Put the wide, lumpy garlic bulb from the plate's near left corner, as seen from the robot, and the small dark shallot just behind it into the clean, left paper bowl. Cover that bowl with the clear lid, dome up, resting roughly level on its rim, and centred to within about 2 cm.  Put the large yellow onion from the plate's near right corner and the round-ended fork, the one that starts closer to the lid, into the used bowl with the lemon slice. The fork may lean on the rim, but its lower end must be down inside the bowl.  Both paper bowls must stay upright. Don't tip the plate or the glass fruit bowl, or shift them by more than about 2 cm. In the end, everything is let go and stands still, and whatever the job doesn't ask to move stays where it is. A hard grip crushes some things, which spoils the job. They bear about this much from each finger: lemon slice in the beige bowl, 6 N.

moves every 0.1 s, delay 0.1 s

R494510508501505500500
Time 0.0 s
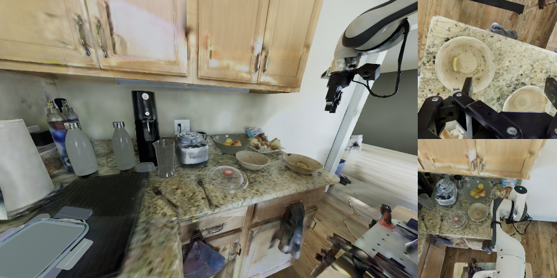C518 R641511390493599488417487445088e665436281

R489520516502511500500
R479537530503520500500
R471550540504527500500
R465559547504532500500
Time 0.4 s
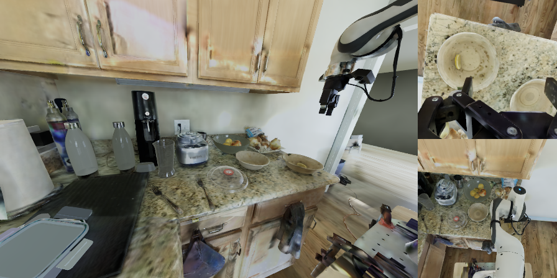C518 R639516395492599491412489455088e664435284

R463564551505535500500
R463565553505537500500
R464565554505537500500
R464564554505538500500
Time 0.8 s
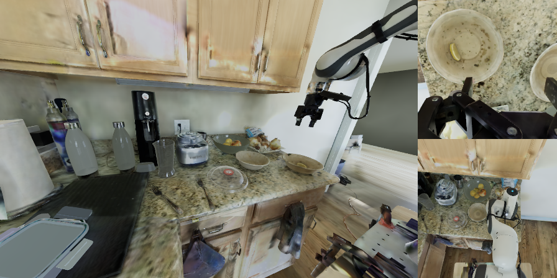C518 R628535409491600499401491486088e657435297

R464564555505538500500
R464562557505538501500
R463561560505537501500
R464557562504536501500
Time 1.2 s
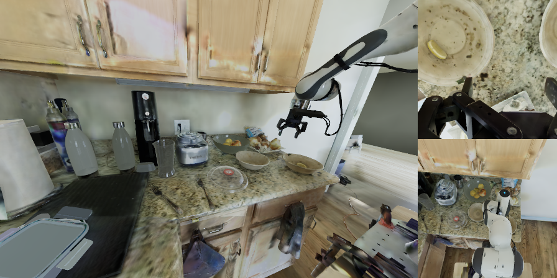C518 R619554423494599508403492522088e649438313

R465554563503534502500
R469546560502530502500
R473540557501527503500
R478530550500522503500
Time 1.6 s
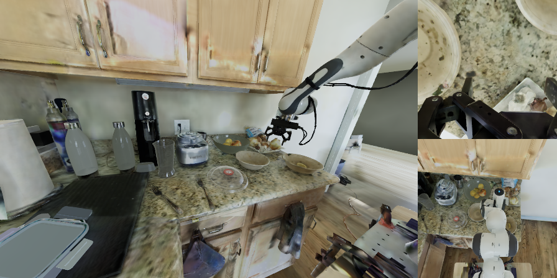C518 R610570438496599512415490552088e640446330

R482523543500519503500
R488513532500513502500
R493506521500508501500
R496501512500504501500
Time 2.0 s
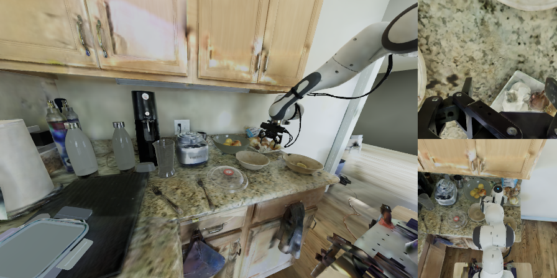C518 R606577448496599513425489565088e635453340

R498498507500503501500
R498497504
R499497503
R499498502
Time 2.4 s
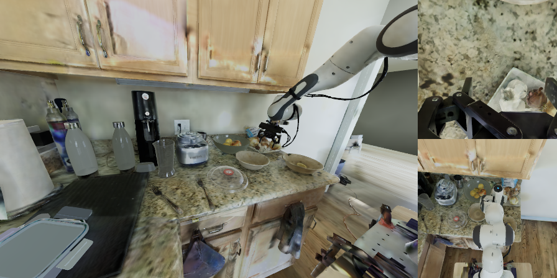C518 R606577450496599514426488566088e634454341

hold
hold
hold
hold
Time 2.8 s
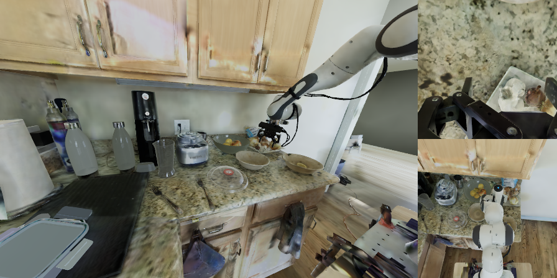C518 R605577451496599514427488567088e634455341

hold
hold
hold
R503500514496499499476
R506501528492498497476
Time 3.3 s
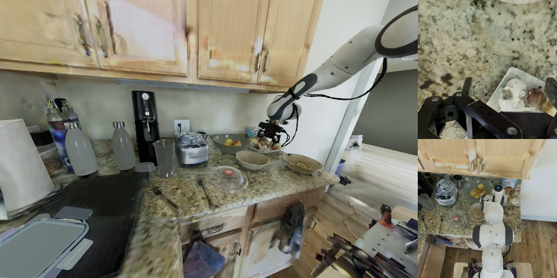C518 R605577451496599513427489567087e634455342

R506501530493498498479
R507509538492497497489
R508517539492497497500
R506517533493497498500
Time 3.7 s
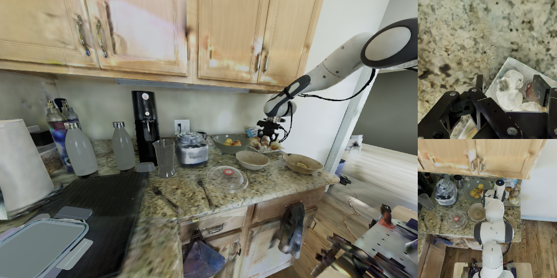C518 R607576457499600505427496568064e633461348

R504523526496497499500
R502526517498497500500
R500525511
R500520507
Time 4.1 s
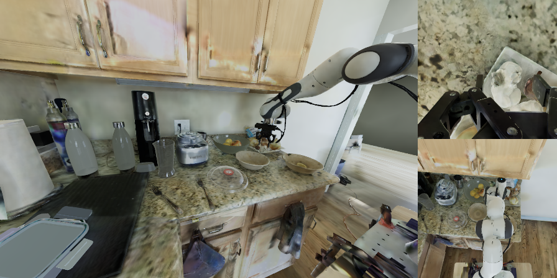C518 R609582462501600500426501567064e631469354

R500515506
R500512506
R501511506
R501511506502499502500
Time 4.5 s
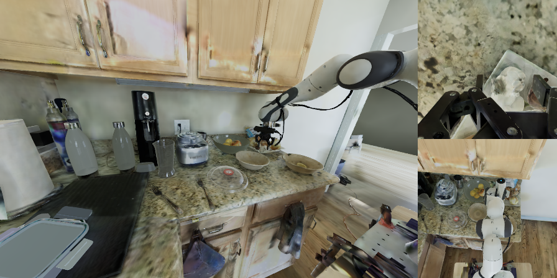C518 R608588463502600498426503567064e630472357

R501511506502499502500
R501511507502499502500
R500511507502498503500
R500508508502498503500
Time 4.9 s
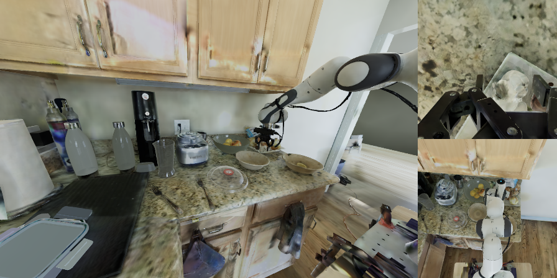C518 R609591462502600497426503567064e630474357

R500505508503498503500
R500503508503499502500
R500501507503499502500
R500501507502499502500
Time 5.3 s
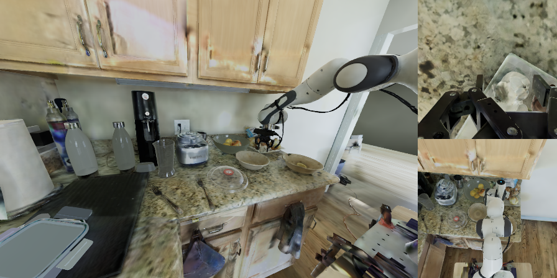C518 R609592462502600498426503567064e630475358

R500501506502499502500
R500502505502499502500
R500502504
R500502501
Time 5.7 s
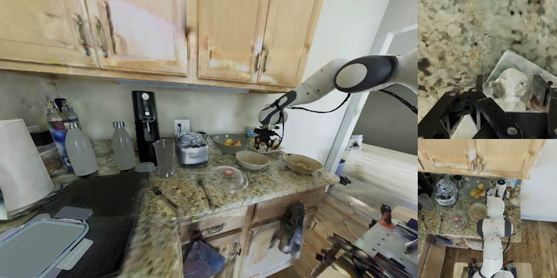C518 R609592464501600499426501567064e630475358

hold
hold
hold
hold
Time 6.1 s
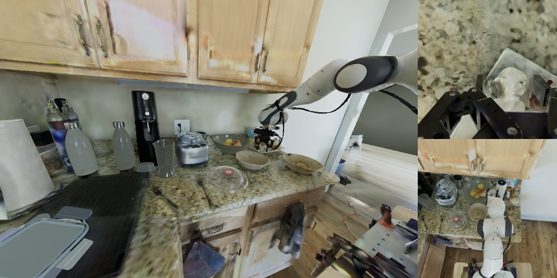C518 R609592464500600500425500566064e631475359

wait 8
R501498499
R501498499
R501498499
R501498499
R501498499500500500460
R501498499500500500460
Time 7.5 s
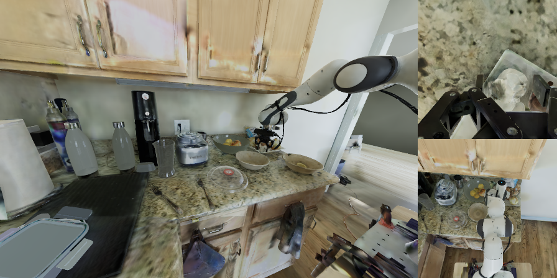C518 R609593464500600500425500566062e631475358

R501498500500500500460
R500499500500500500460
R500501500500500500460
R500501500500500500460
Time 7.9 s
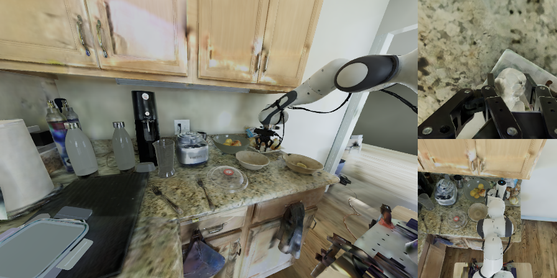C518 R609592464500600500425500566040e631474358

R500501500500500500460
R500501500500500500460
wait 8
R500487500501500501490
R500473500503500502490
R497459497505500503490
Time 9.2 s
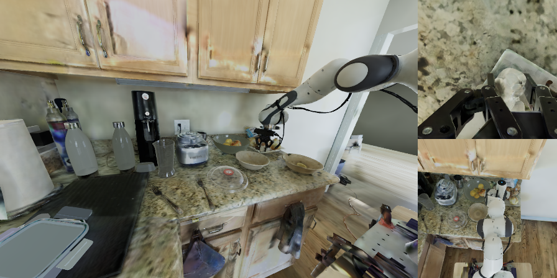C518 R609592464500600500425499566040e631474358

R494448492506500504490
R481453475506503504490
R470463459506505505490
R456476441507508505490
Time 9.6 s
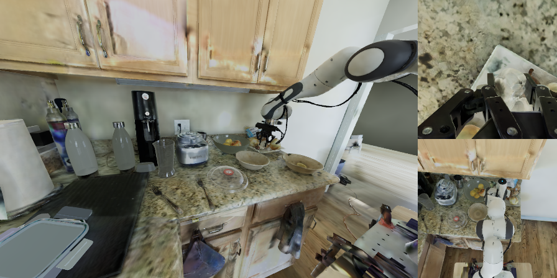C518 R606580463496600507426493567040e632466352

R449483429507510505490
R446486422504512503490
R447486420500514502490
R450484423498515500490
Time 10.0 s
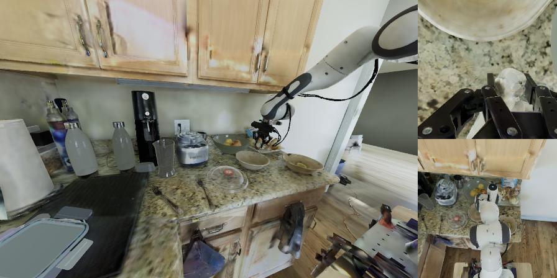C518 R589577445492599512432486572040e629455340

R452484428497515499490
R457486437497515498490
R460490444497514497490
R470502456497512497490
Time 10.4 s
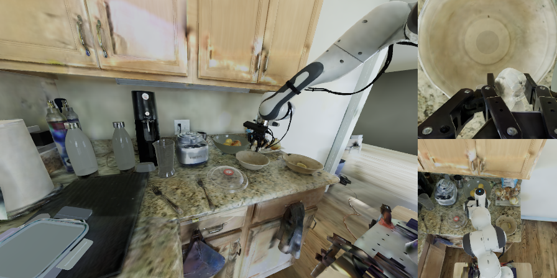C518 R572575424492599509442488581040e626449329

R478513467498509497490
R490524482498506497490
R497531495500504497490
R498530504501503498490
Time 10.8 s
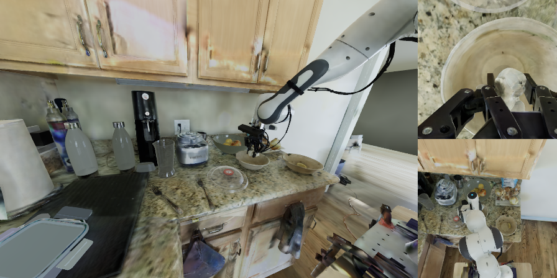C518 R565579412494600506449492585040e624449326

R496528508
R494523508
R492518508
R491516507
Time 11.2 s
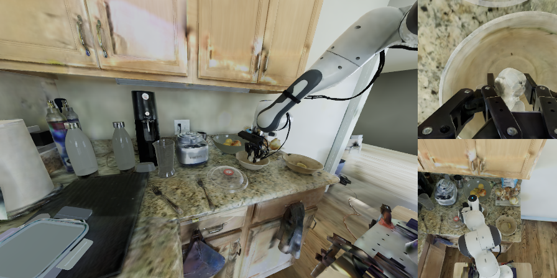C518 R567587411496600506449493586040e621451328

R490515507
R490510507
R489506506
R489502506
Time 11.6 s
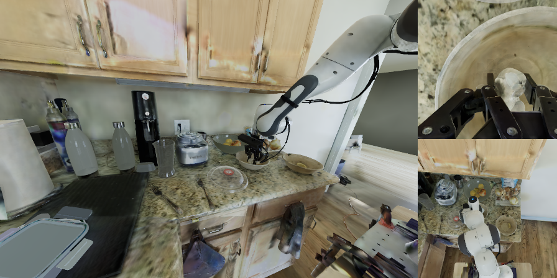C518 R568591412497600507449492586040e619453330

R488500506
R488500506501501501522
R488500506500501501522
R490500506500501501522
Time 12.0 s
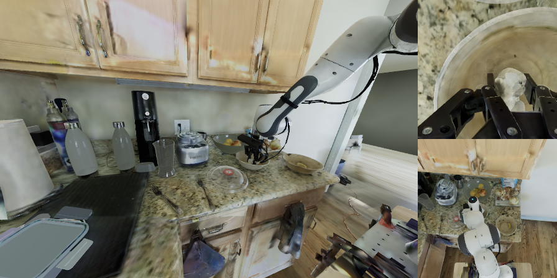C518 R567592412496600507449492586043e619454330

R493501506500501501516
R497502504500501500506
R500502502
R501501501
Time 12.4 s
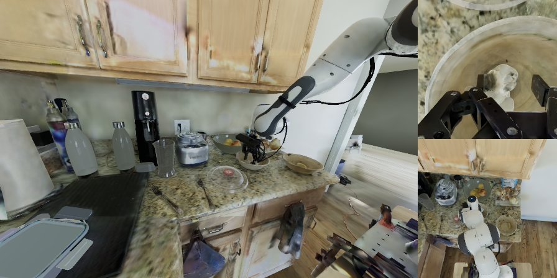C518 R564592413495600508450491586062e618454331

hold
hold
R502499499
R502499499
R501499498
R501499498
R501499498
R501499498
R501499498
R502499498
R502499499
R502499499
R502499499
R501499499
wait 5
